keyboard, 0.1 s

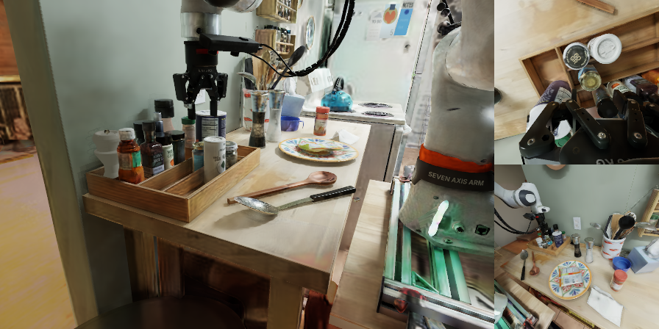R -103 131 689, 0 100 0, -69 0 -72, 63. Camera 293, 1 35 94, 100 -3 0

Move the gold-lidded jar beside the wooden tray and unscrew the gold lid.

> f5 s1
